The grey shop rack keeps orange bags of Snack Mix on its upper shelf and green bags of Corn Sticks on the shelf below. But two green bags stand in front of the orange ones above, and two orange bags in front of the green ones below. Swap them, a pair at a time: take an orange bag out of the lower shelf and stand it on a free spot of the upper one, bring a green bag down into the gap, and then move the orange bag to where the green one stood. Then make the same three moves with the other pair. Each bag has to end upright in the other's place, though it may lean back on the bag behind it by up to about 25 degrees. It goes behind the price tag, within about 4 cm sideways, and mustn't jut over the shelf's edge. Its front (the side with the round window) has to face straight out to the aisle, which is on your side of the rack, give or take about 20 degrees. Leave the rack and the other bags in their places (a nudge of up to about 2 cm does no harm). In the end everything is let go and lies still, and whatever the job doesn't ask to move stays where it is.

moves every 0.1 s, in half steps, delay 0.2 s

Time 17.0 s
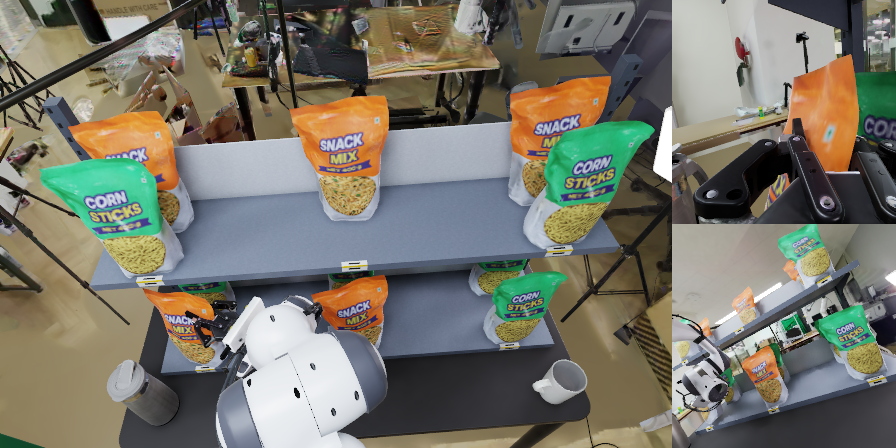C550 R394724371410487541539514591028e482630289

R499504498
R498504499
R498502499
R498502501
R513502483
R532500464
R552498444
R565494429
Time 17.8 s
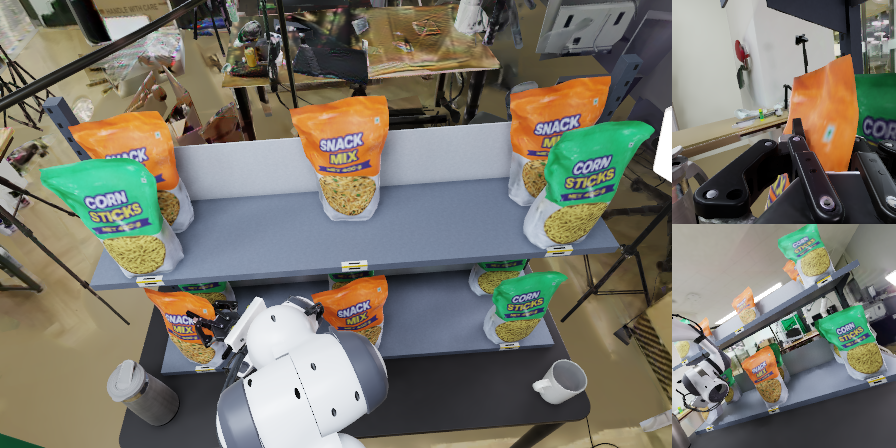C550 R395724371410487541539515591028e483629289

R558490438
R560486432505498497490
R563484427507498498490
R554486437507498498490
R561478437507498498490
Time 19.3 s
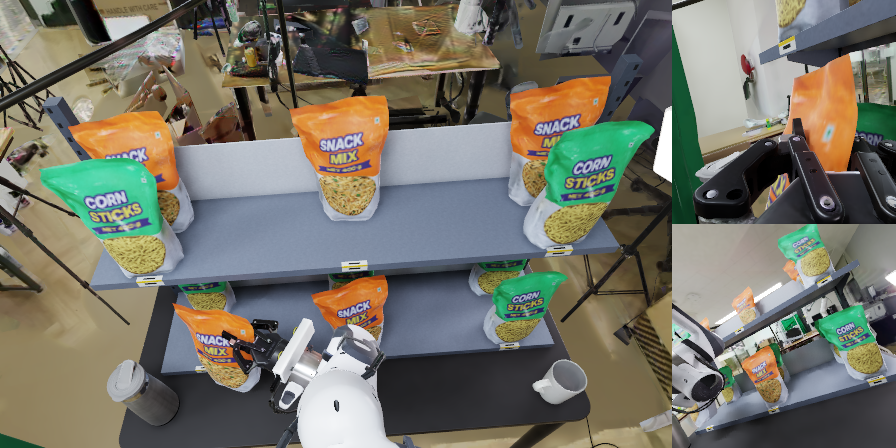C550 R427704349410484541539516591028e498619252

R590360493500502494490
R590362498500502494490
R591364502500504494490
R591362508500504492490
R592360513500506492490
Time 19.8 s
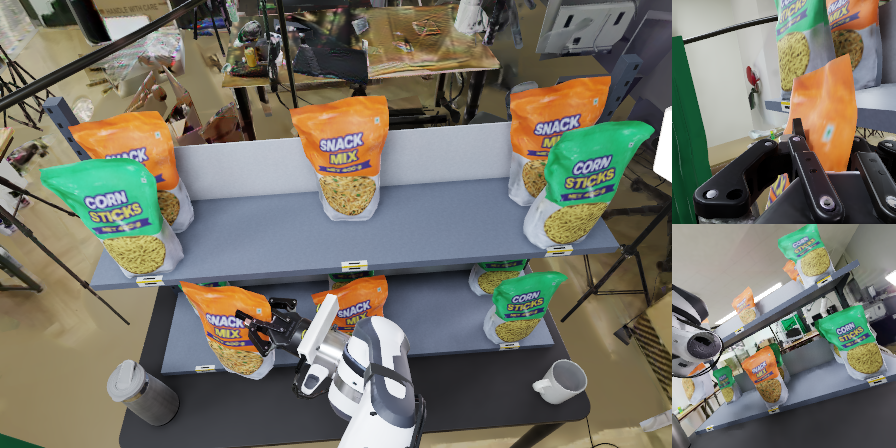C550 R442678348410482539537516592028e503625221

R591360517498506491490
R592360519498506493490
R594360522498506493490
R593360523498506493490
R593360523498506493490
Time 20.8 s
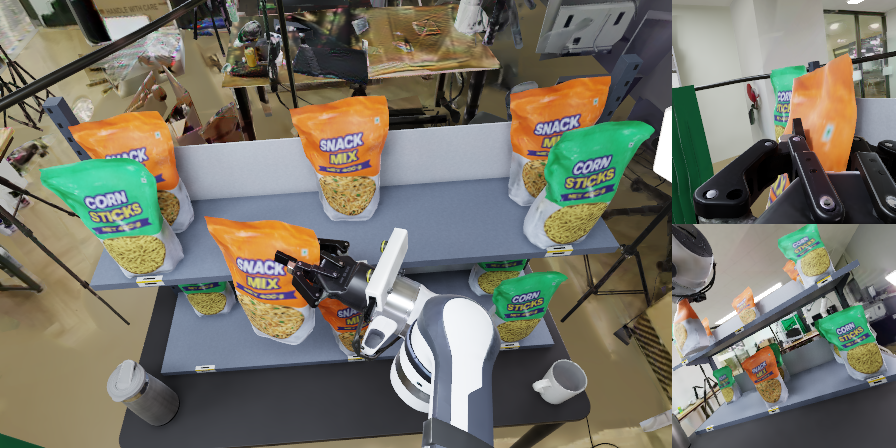C550 R470627347410482540538516591028e502634204

R586428584496504493490
R573458592494504492490
R564486609494502492490
R557502617496502493490
R550508613496502493490
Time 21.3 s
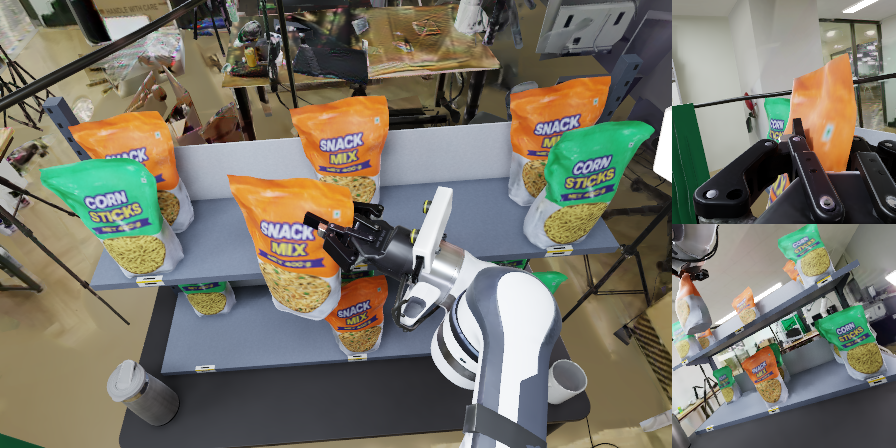C550 R484610351411481541538516591028e503629211

R549510617498502493490
R548508621502502492490
R544506611504502493490
R547504616504502495490
R548504621504502495490
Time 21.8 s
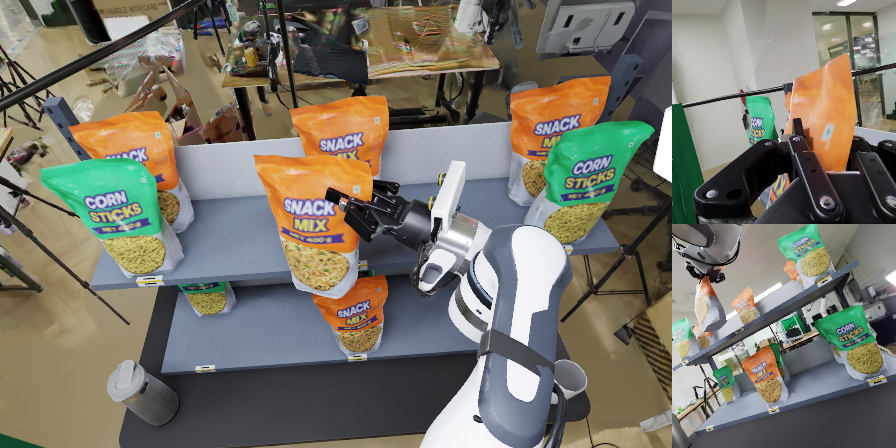C550 R491612365410483541538519590028e506623227

R546502614505502497490
R546506618506502495490
R544508617506502495490
R542508613504504495490
R531506593504504495490
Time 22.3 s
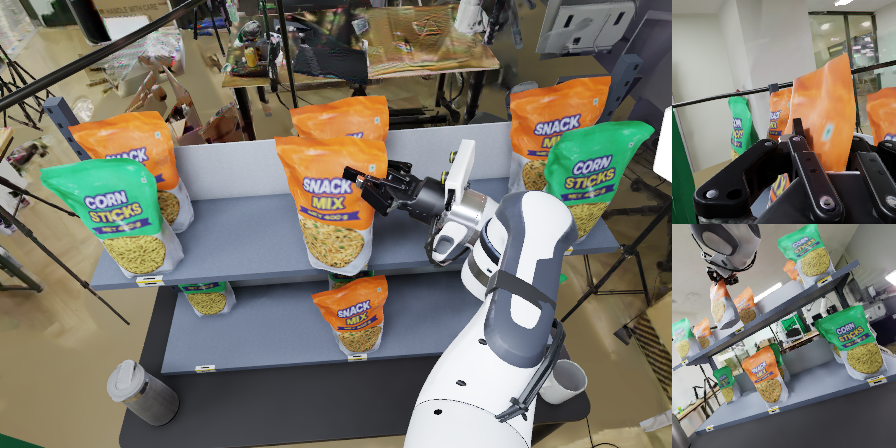C550 R498614379410483541538519591028e508620243

R519514570504502495490
R510522549504502495490
R508522536506502495490
R507522531505504497490
R508520529505504497490
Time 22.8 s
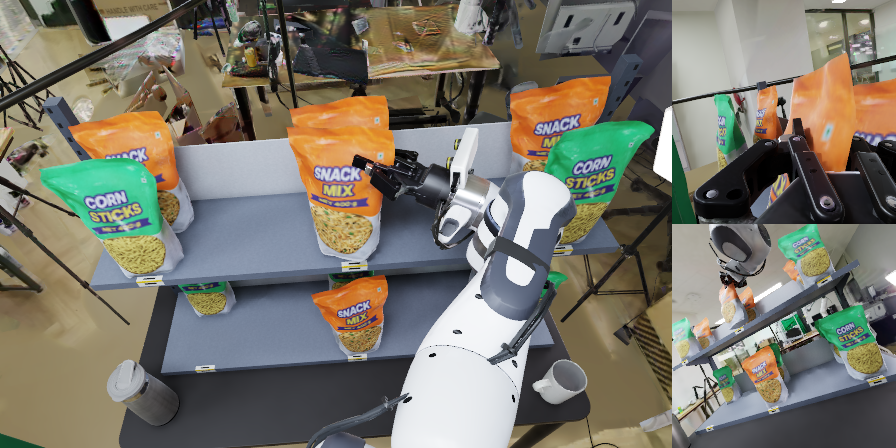C550 R502617389410484541538519591028e508619255

R507522527
R510522524
R515522519506504502490
R518520518506504502490
R520520516505504504490
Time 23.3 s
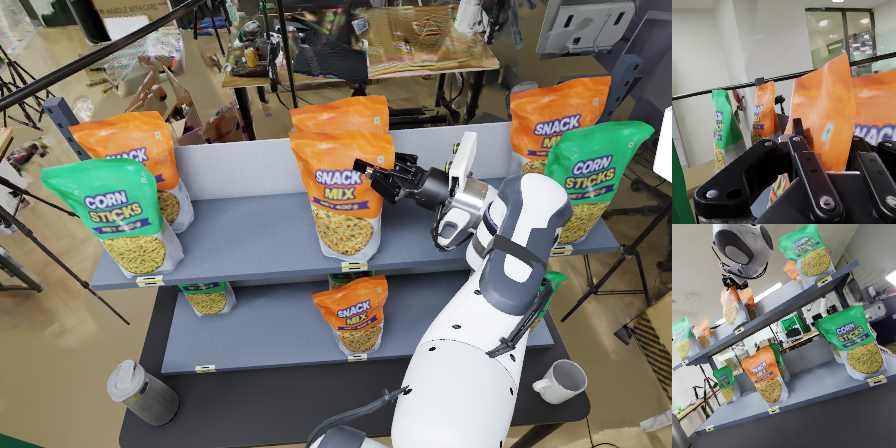C550 R502620389410484541538518591028e508619256

R520516518505504504490
R515512521506504502490
R512508522504504499490
R508506523504504499490
R508504523
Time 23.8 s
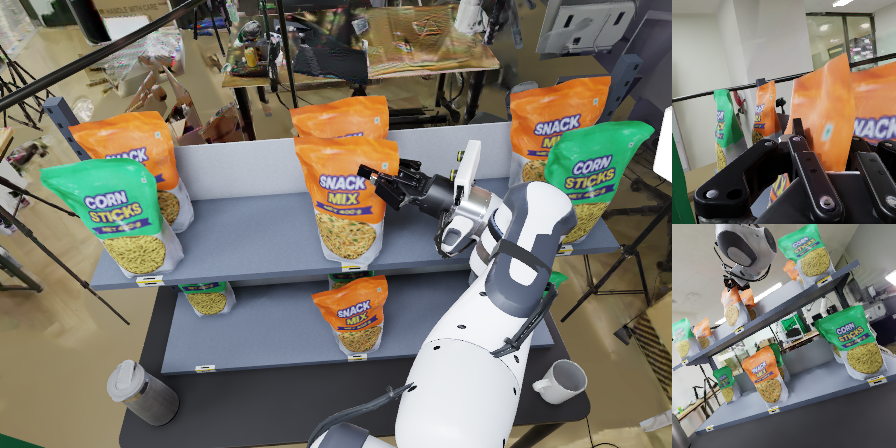C550 R504622388410482541538518591028e509619257

R508504523
R508504523
R508504523
R507504519
R506500514
R503498509
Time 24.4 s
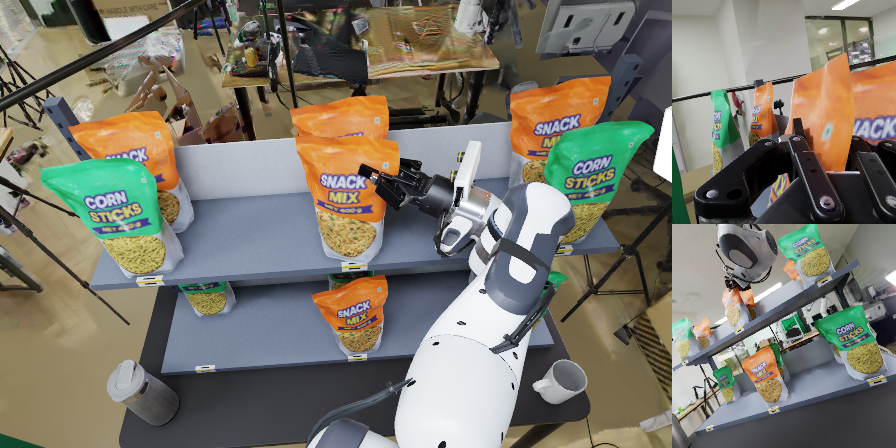C550 R504623390411481541538517591028e509619258

R503498505
hold
hold
hold
hold
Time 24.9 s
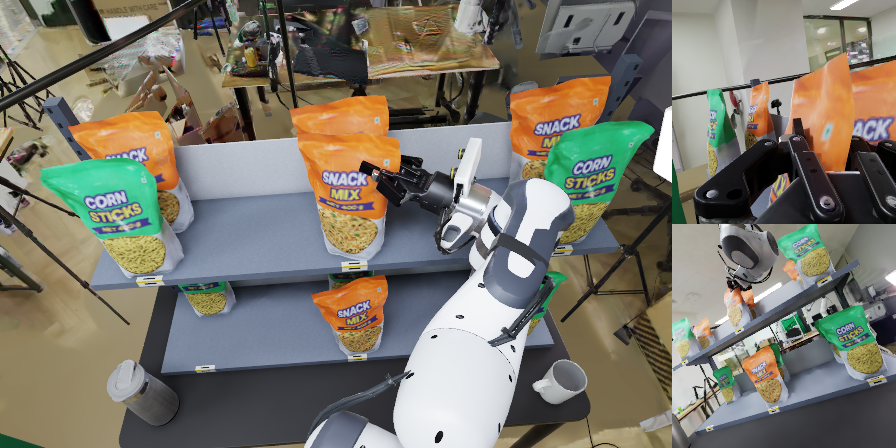C550 R505623392411481542539516591028e509620259

hold
R499506498
R499512498
R499512498500500500538
R499512498500500500538
R499510498500500500538
R499512496498500499530
R497514495498500499521
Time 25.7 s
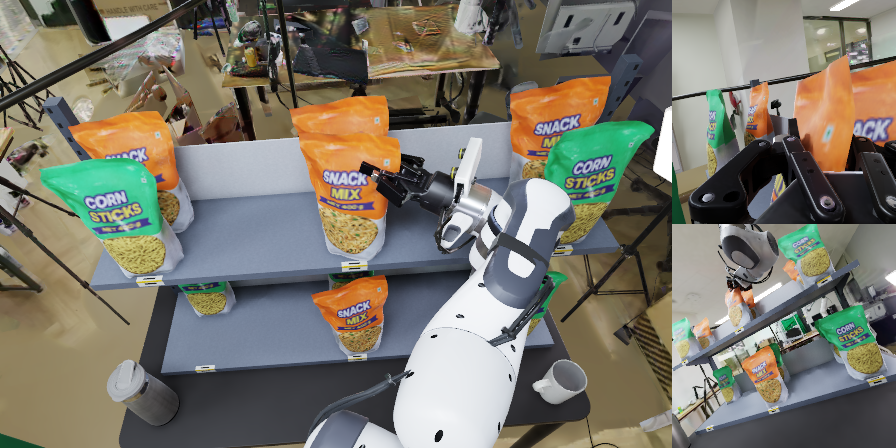C550 R505623392411481542539516591040e509620260

R497514495498500499513
R497514495
R497514495
R497510495
R499506496
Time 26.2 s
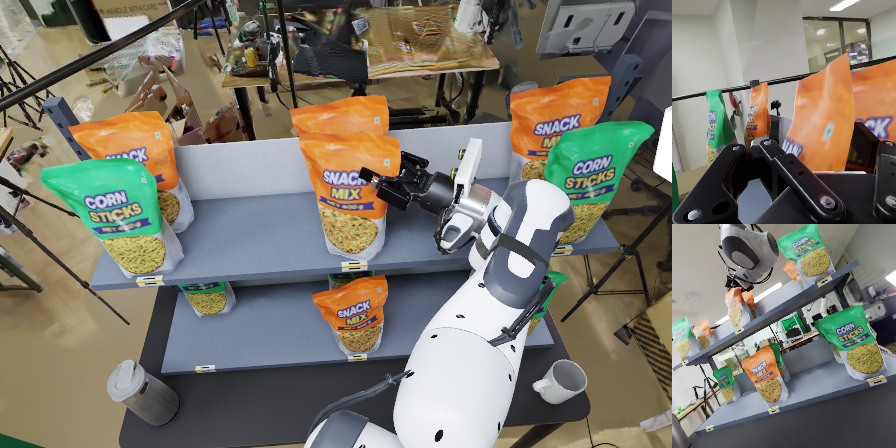C550 R505623392411481542539517591066e509620260

R499504496
hold
hold
hold
R520500489501502498523
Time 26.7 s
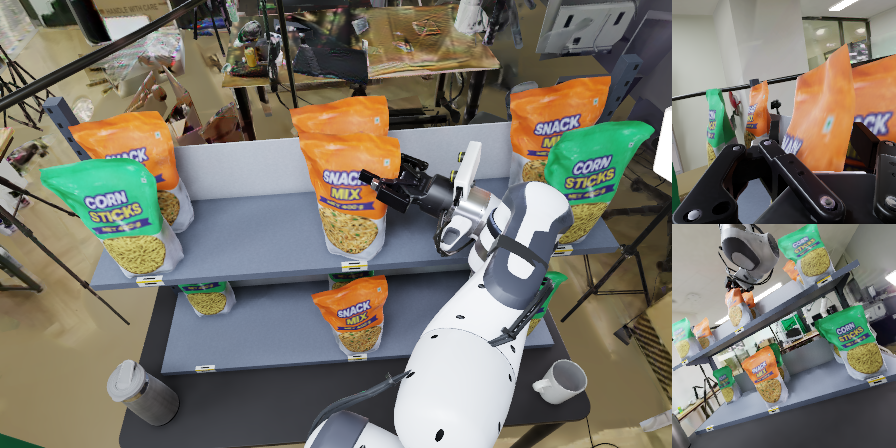C550 R505624392411481542539517590066e509620259

R544500480501504498523
R567500470500506500521
R583500460500506500512
R579500459499506502500
R570500448
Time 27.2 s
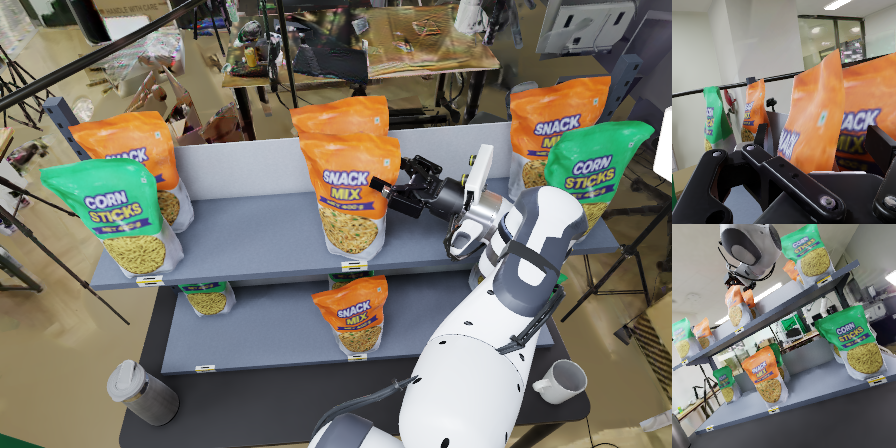C550 R511624389412482545542516589087e509619258

R560498439499502502500
R555498433
R538496420502498501500
R520496410
R508496402502494501500
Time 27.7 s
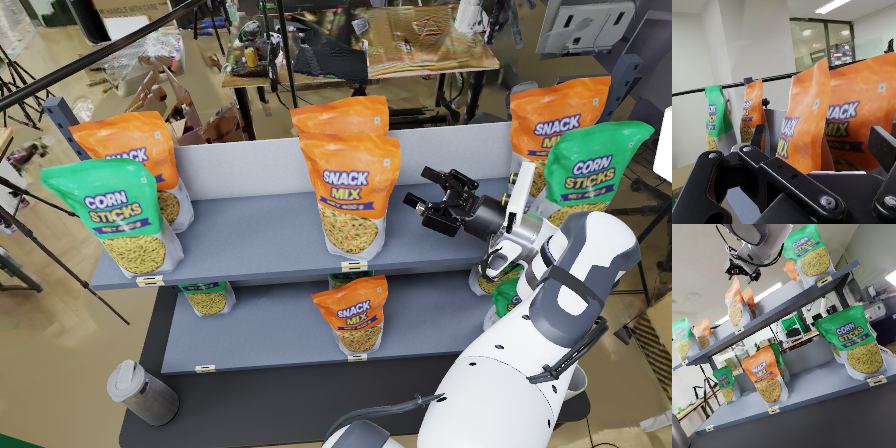C550 R525625379414482548546515588089e510619254

R499494425502494501500
R485494423504494501500
R471498423504492501500
R462500416504490501500
R440498428506490500500
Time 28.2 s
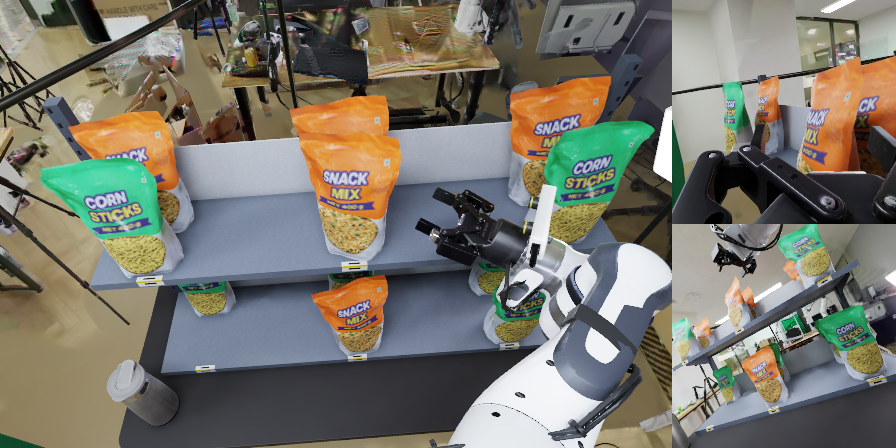C550 R527624364413483546544514589089e510620244

R422496446506492500500
R405498461506492500500
R429500479
R430502490502498499500
R428502495502498499500
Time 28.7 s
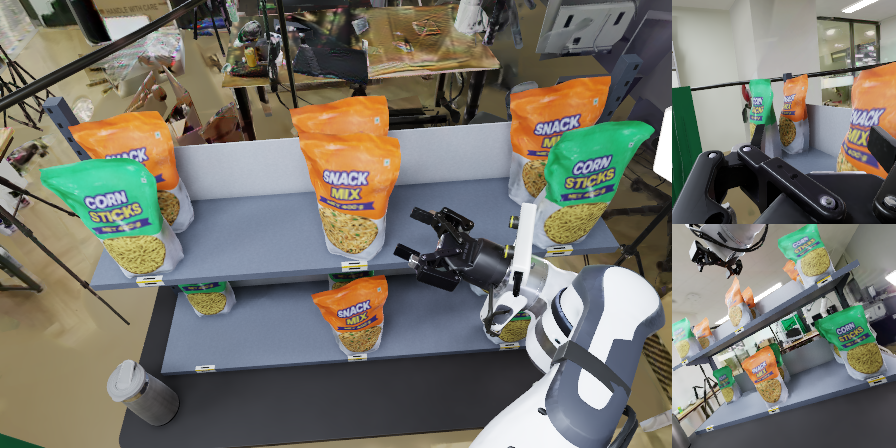C550 R515624353410482539537511592089e507621232

R417502498503498497500
R437502502
R435498502504500499500
R433496501
R420494501505500504500
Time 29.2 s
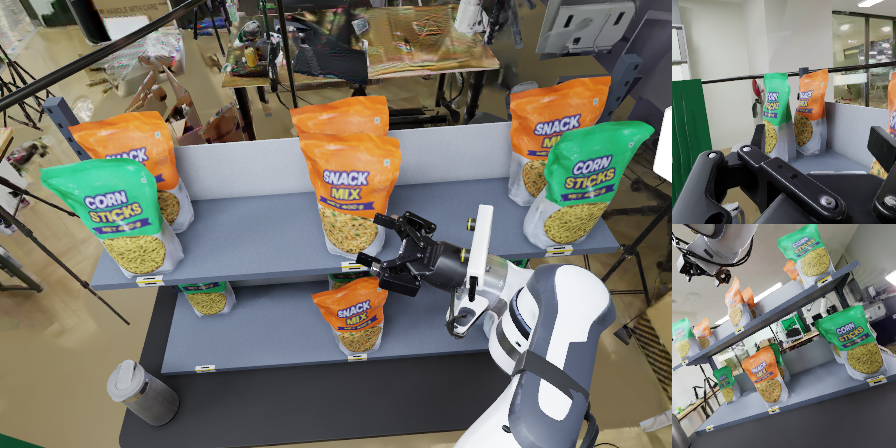C550 R500625351407484534533508594089e503623225

R440490505505502506500
R436486504505500506500
R431486507505500506500
R419484507505498506500
R435484508505500506500
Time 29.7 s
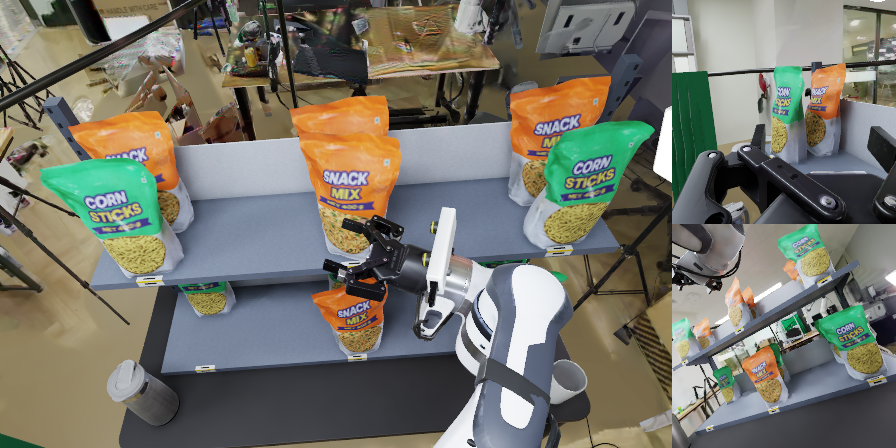C550 R486627349406485531531505595089e501625220

R433484507505500506500
R429484506504500507500
R417484505504498507500
R436484506504500507500
R434484505504500507500
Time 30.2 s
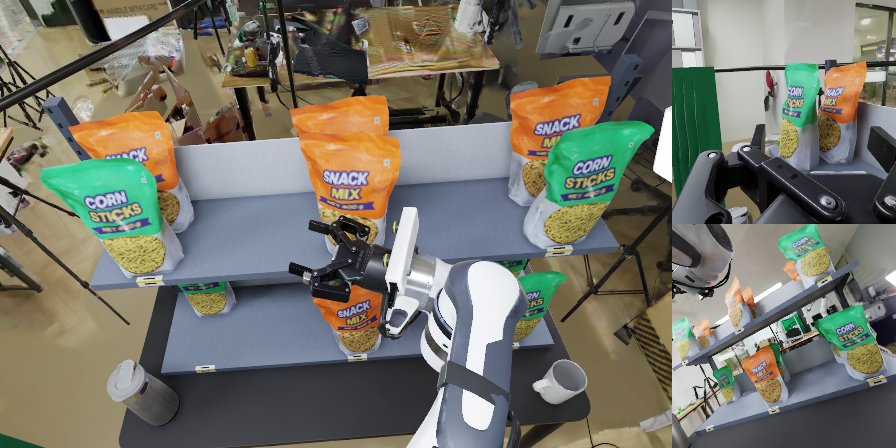C550 R472627348405486527527503596089e499626217

R431482507504500507500
R417482507505498506500
R435482508504498507500
R431482513504498507500
R430482519504500507500
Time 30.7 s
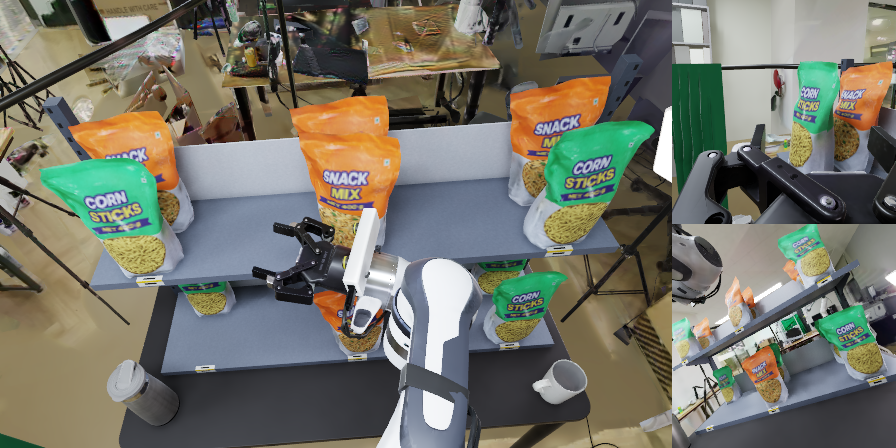C550 R457628347404487524524500597089e498627215

R418482524504498507500
R435482522502500507500
R435482535500500506500
R435482550500500506500
R425480563502498507500
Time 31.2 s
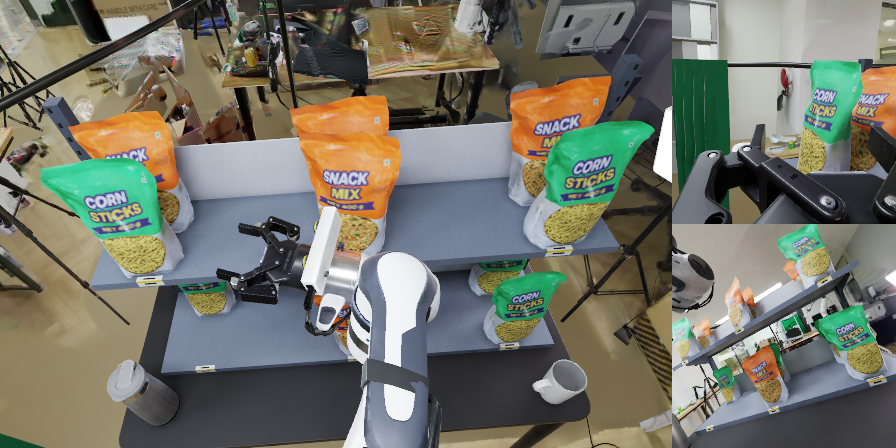C550 R443628347403487520521497598089e498627215

R441480560502498507500
R441478572500498508500
R440478582500500508500
R436476589500500508500
R445478580500500508500
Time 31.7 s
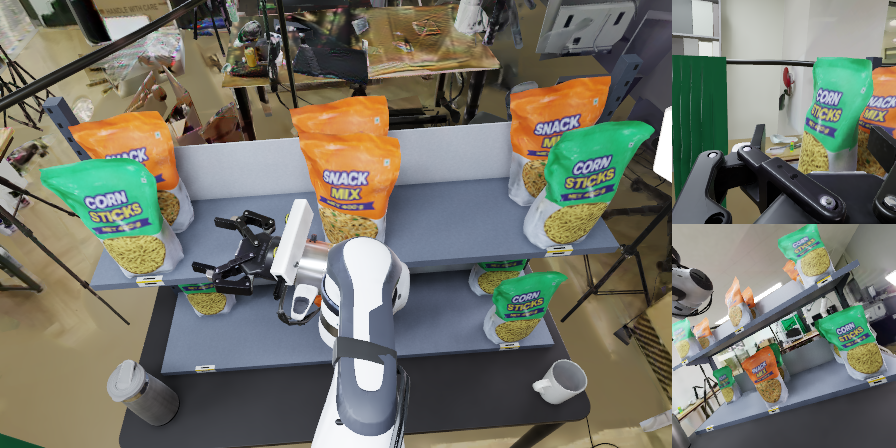C550 R432629352403488519519496598089e498625221

R450478577500498508500
R458478573500500508500
R461476568500500508500
R463478562498502508500
R467478555498502508500
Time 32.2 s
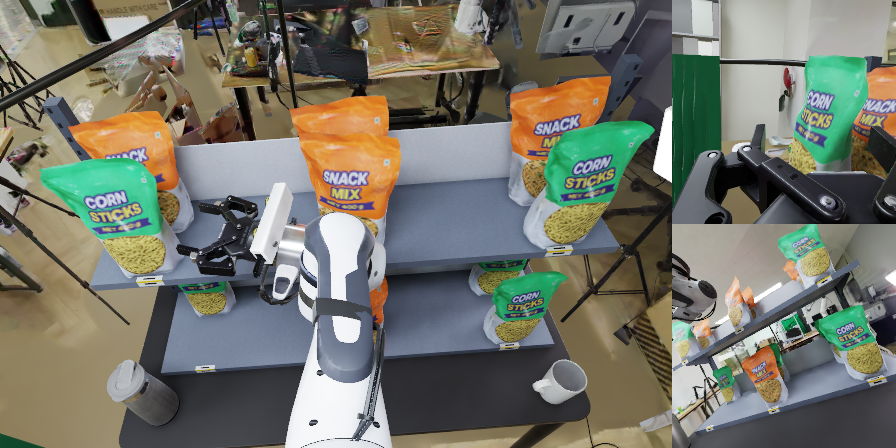C550 R424629361402487517518495598089e497621231

R471478550498502508500
R476478545500502508500
R477478543500502508500
R479480544500502508500
R477480543498502508500
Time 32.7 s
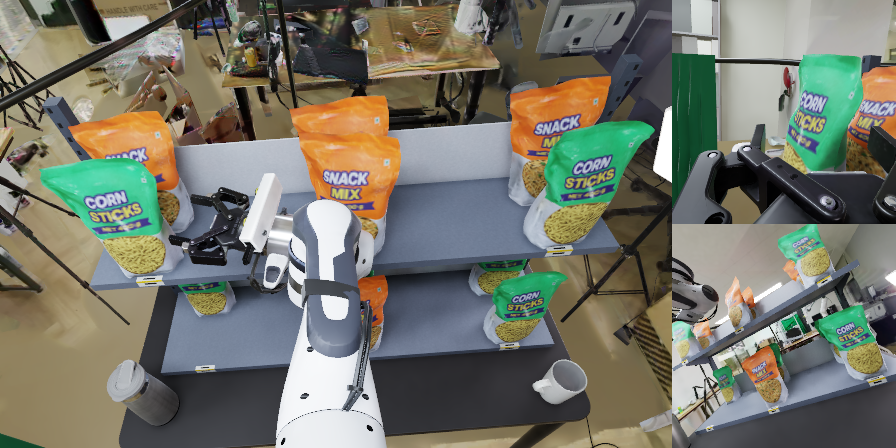C550 R419629366402488517517494598089e496620236

R480480540498502508500
R485480535498502508500
R488480532498502508500
R491480529498502508500
R491482529498502508500
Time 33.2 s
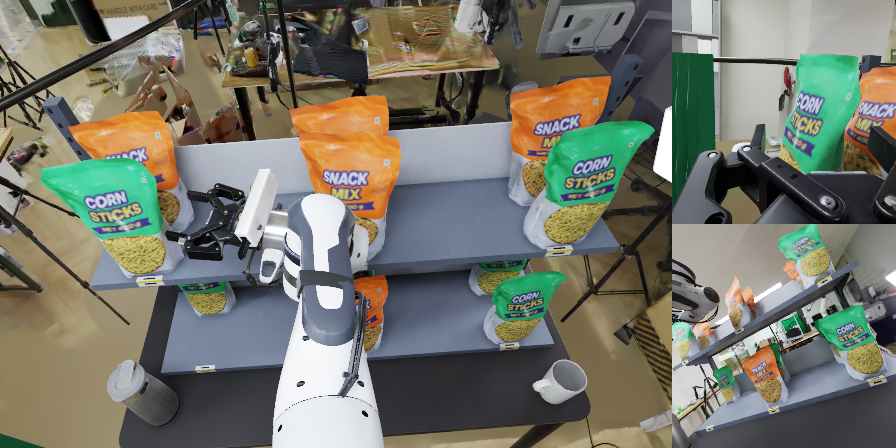C550 R417628368402488516517494598089e496620239

R492482527498502508500
R493486525498502508500
R495490517
R497494510
R501496502
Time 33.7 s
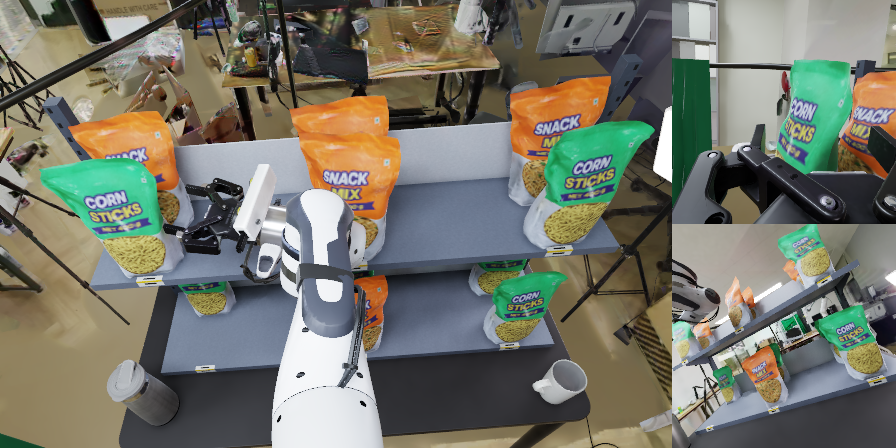C550 R416627371403485517518495598089e496619241

R502498499
R505498497
R504500495
R502500494
R502500494
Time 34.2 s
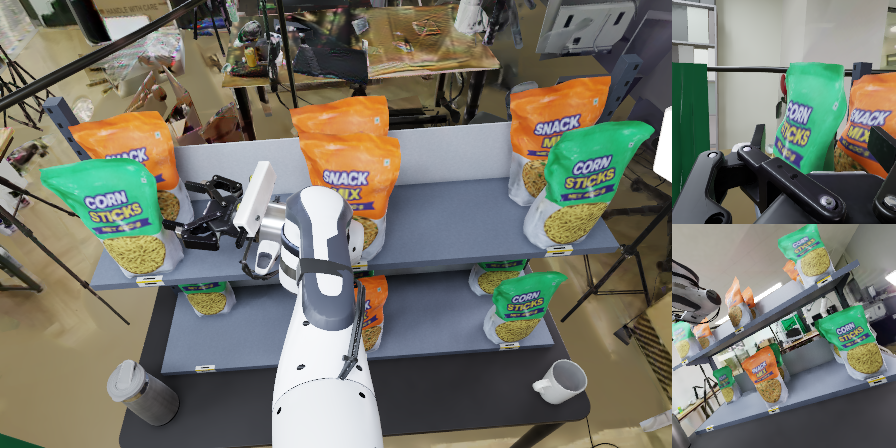C550 R416626372403484517518496598089e496619243

R502500494
R502500494
R502500494
R486496519499494489500
R472492546496486478500
R471492550497486476500
R446496555494488477500
R424504553493490481500
R405508547492490483500
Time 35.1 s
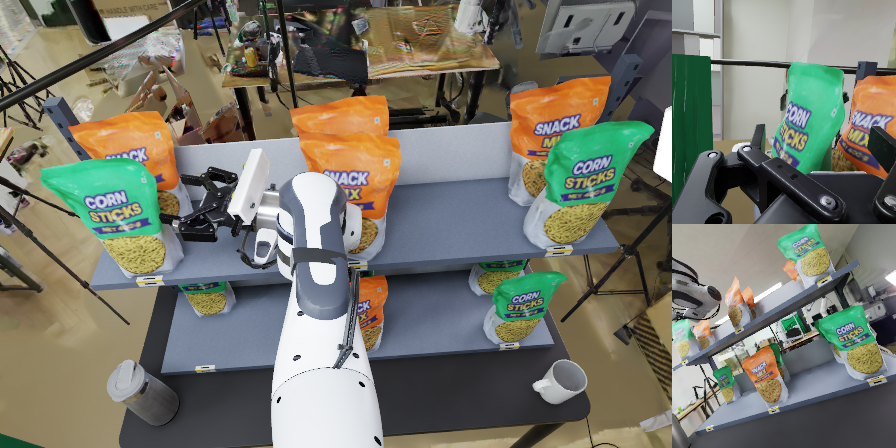C550 R414624374401490514514494599089e496619247

R425508536493492488500
R424508532495494490500
R429508529496496493500
R426508524495496494500
R429508521495496494500
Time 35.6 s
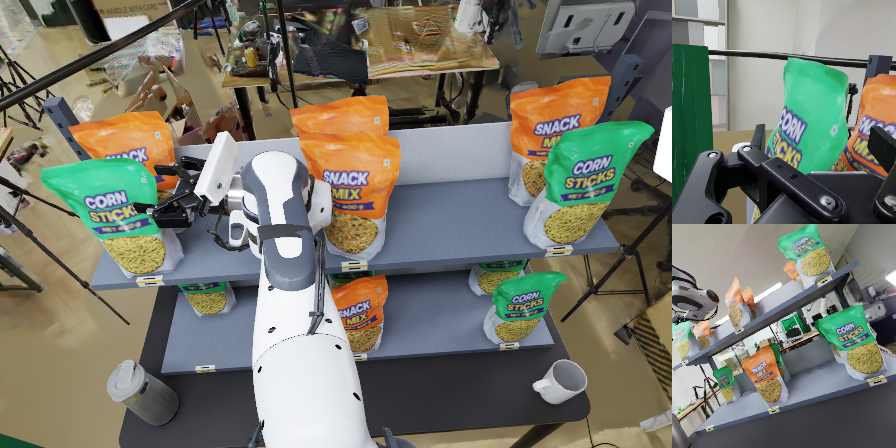C550 R401623379401496511511494599089e494619256

R444506521495498496500
R465506519495498496500
R482504518495498496500
R491504516494498498460
R495504515495500496460
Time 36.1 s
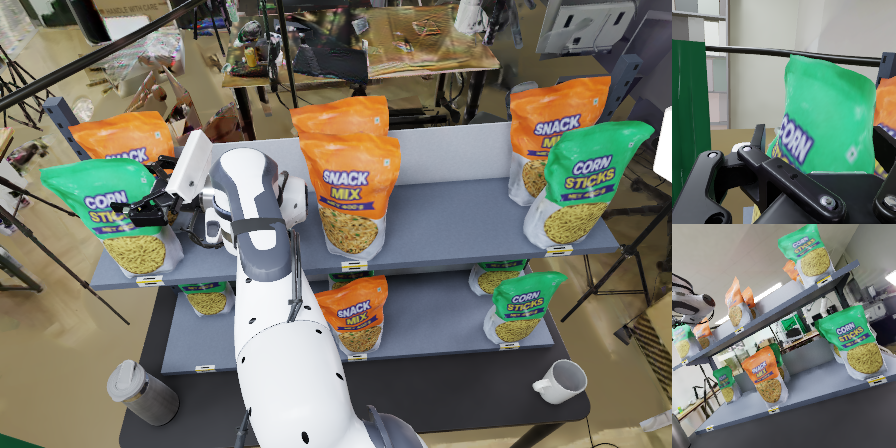C550 R390624380401497510510493599089e492619260

R496506513495500496460
R495506511495498496460
R495506509495498496460
R496506507497498497460
R498504506499500498460
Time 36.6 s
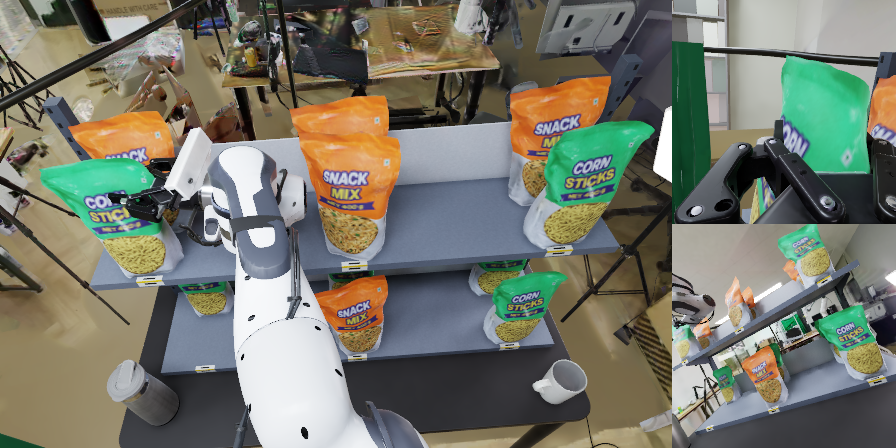C550 R390624382401497510510495599055e492619261

R501502502501500498460
R502504501501500498465
R504504501500500500469
R504504501500500500470
R504504501500500500470
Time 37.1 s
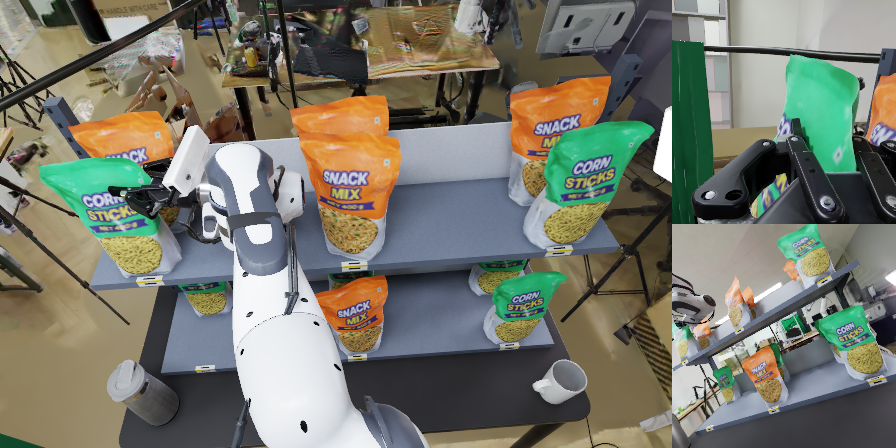C550 R389624382400498509509496600030e492620263

R504504501502500501470
R504504501
R504504501
R504504501
R502504501
R502478494
R501452490
R501452490
R501452490
R499456489
R495458488
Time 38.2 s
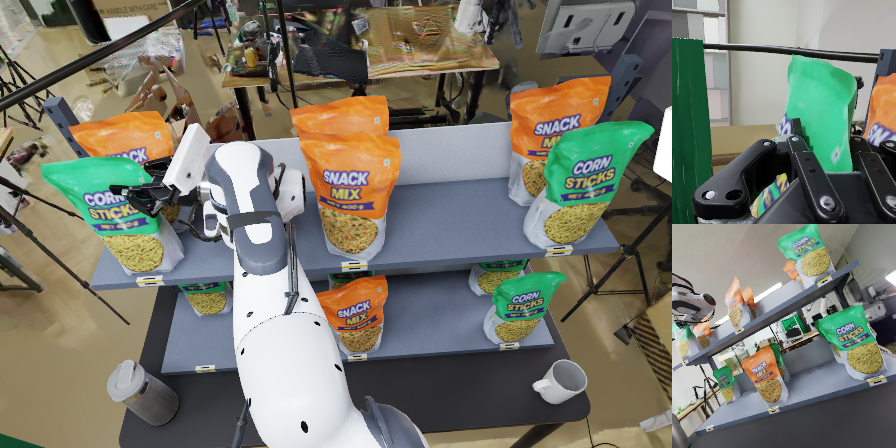C550 R390623383400500509509495599030e492620263

R496462486
R497474489
R498486491
R499496496
hold
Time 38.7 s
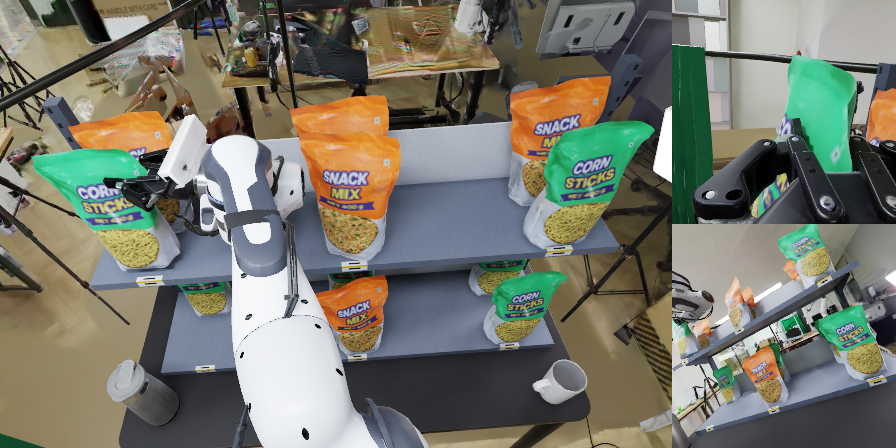C550 R390618382400499509509495599030e492620262

R498504499
R498504499
R499504475
R502502451
R506500423
R511494401499504502490
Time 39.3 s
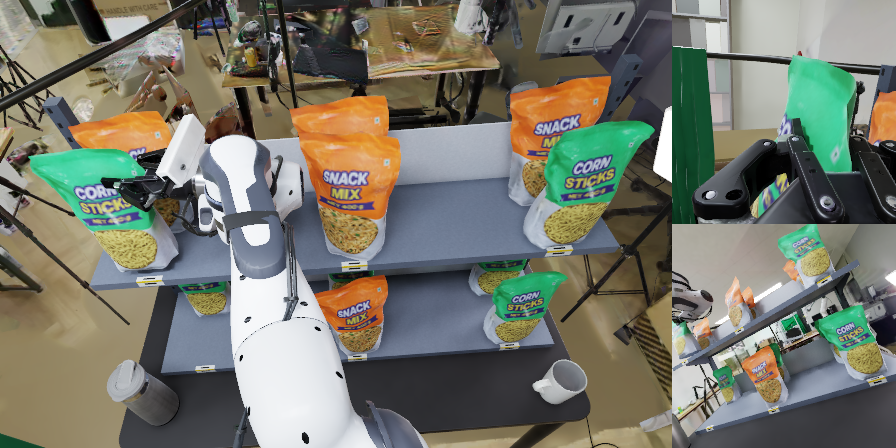C550 R389618380400499508509496600030e492619260

R514492404
R515494400499506502490
R517496401499506502490
R516498411499506502490
R517508409499506504490
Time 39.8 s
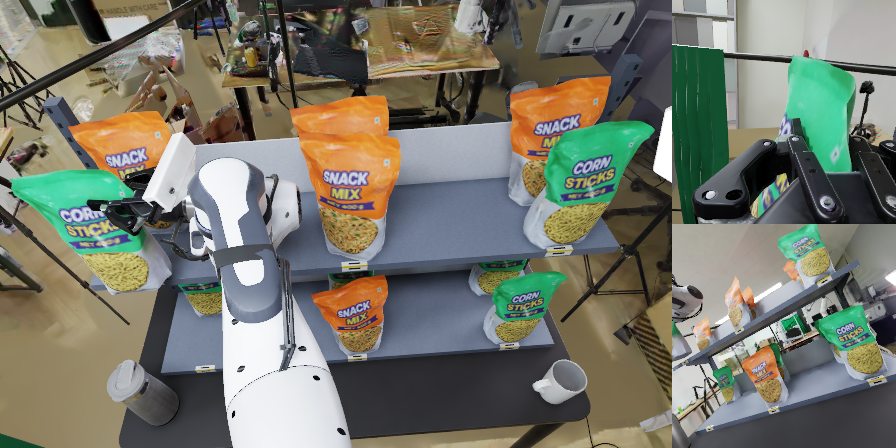C550 R389617365400499508508495600030e494619247

R519518408499506504490
R518522420499504504490
R523546438
R525566457499502504490
R527582473501500504490
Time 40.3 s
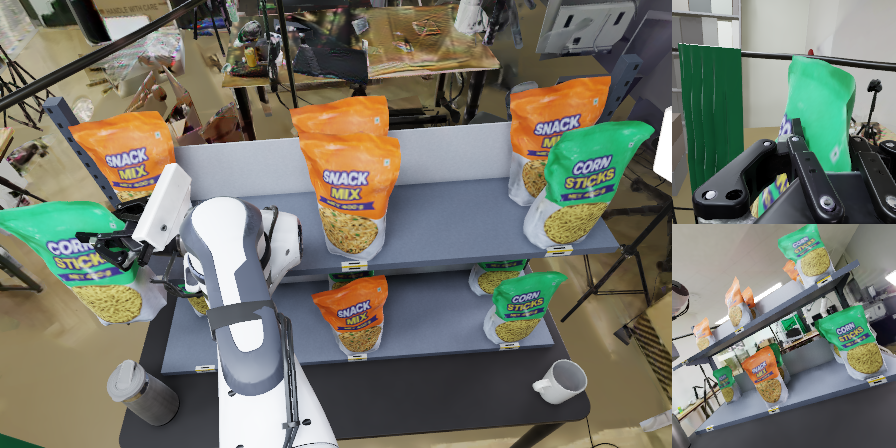C550 R391619350400500508508496600030e496621233

R528592483503496505490
R529590488504494507490
R529588488504492507490
R522558490505494510490
R519558491505494510490
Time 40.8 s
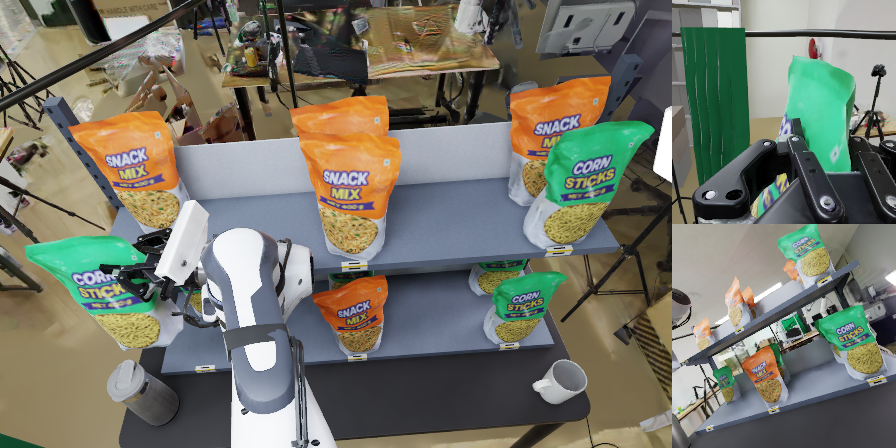C550 R394636346400502509508498600030e498622228

R517560492505494510490
R519572493505494510490
R516556496503494509490
R516558496503496509490
R516560496505496510490
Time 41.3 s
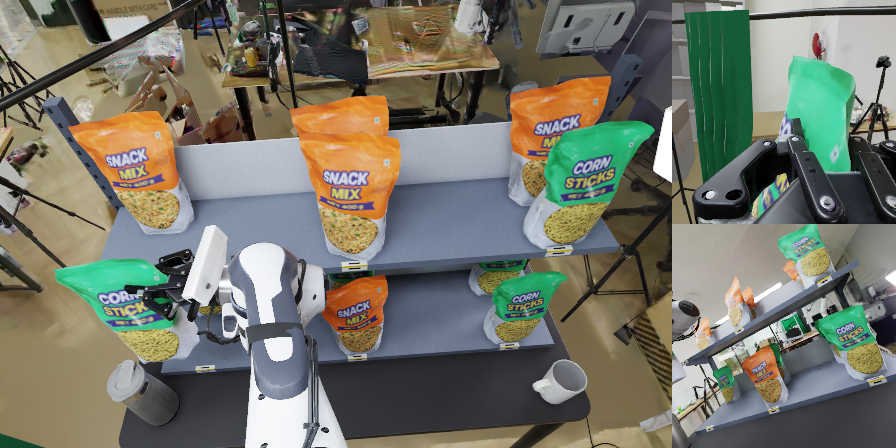C550 R398651345400502507507498600030e498622229

R518570495505498510490
R514554496505498510490
R516558496505500510490
R518560497505500510490
R520570497505502510490
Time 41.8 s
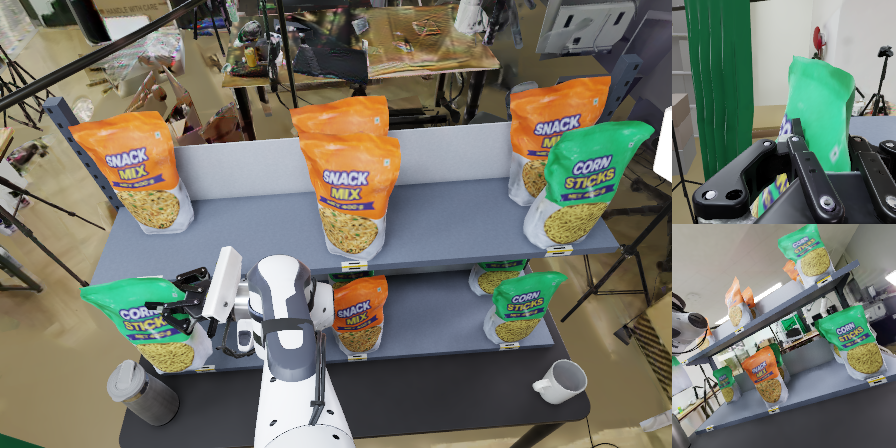C550 R401664345400502507507498600030e498621233

R515552498505500512490
R517556499505502512490
R517558499505504512490
R521570500505506510490
R517552499505504510490
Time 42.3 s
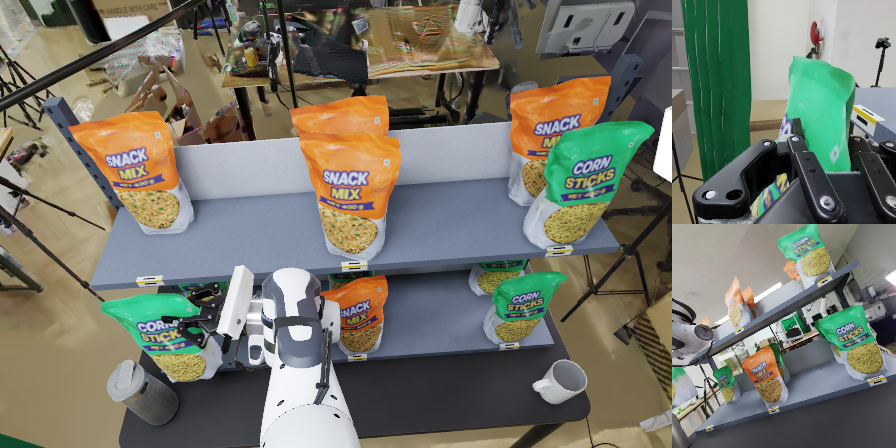C550 R403679345400502509509499600030e497620238

R517554499505506510490
R518558501505508512490
R521568500505510512490
R518552501505506510490
R520556502505508510490
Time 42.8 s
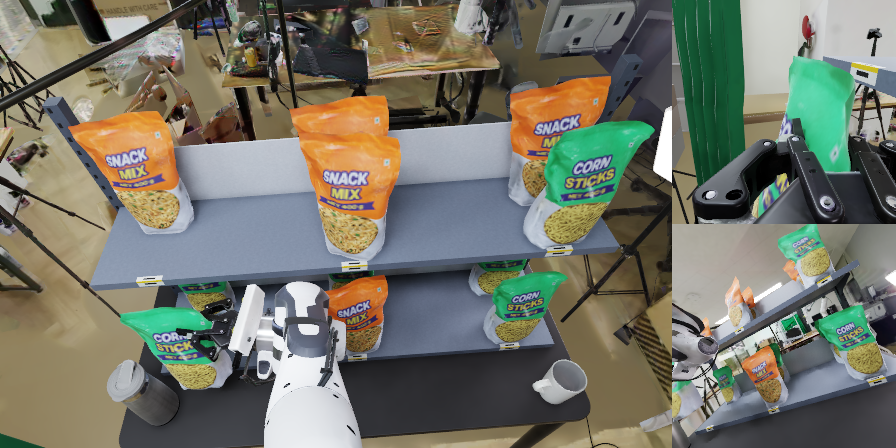C550 R406693344401502513513499599030e496619244

R522558504507510511490
R524568505507514511490
R520552504507512511490
R520556510507512511490
R518560516507514511490
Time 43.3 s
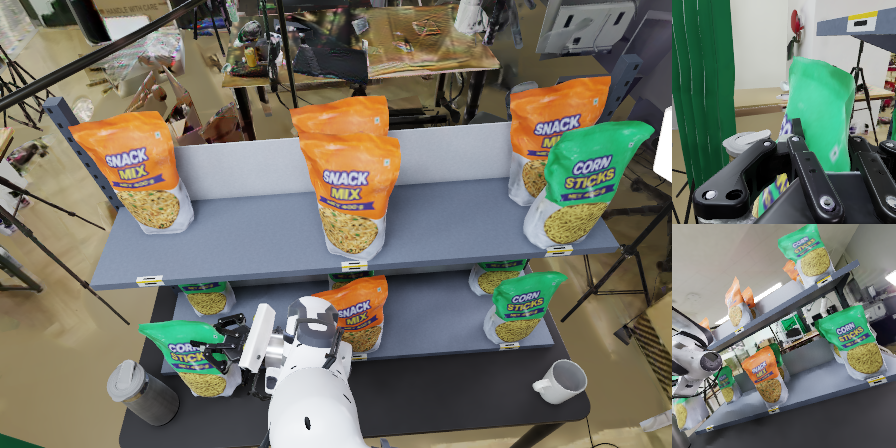C550 R409708344402502519519499598030e495619253

R519562520507514511490
R517556542505512510490
R514548565505510510490
R508526565507508511490
R501508582507506511490
